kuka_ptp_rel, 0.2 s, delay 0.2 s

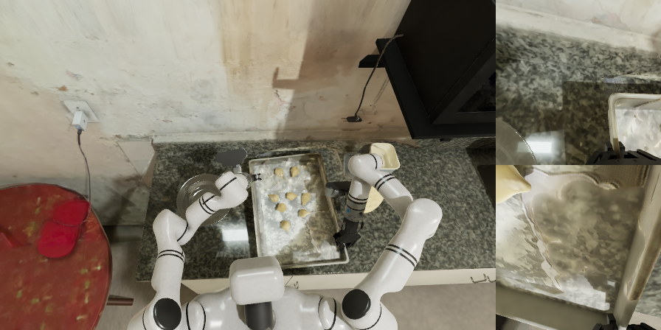R joints 62 56 -147 -64 -59 -107 190, 203 -297 69, -56 9 -82, 13 -97 -19, 8. L joints -73 -107 98 83 146 97 -242, 479 4 88, 50 -19 -84, 3 -97 24, 8. Camera -22 25 1071, 49 -1 -87, -3 -100 -1

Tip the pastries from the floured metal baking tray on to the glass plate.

R: PTP_REL {A1 3.58, A2 -0.72, A3 0.71, A4 -1.75, A5 0.10, A6 0.37, A7 4.12}
R: GRIP(0.0)
L: PTP_REL {A1 1.90, A2 2.52, A3 -1.86, A4 2.63, A5 -0.72, A6 -0.77, A7 1.59}
L: GRIP(0.0)
